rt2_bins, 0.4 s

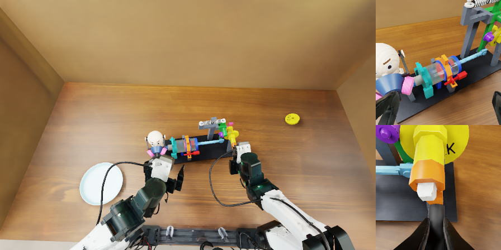R 317 -161 88, 78 12 -62, 16 -99 0, 15. L 226 109 224, 85 -31 -42, -33 -94 2, 92. Camera 12 40 895, 49 1 -87, 3 -100 0

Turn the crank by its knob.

0 129 138 133 128 127 127 255 128 128 128 128 128 128 6
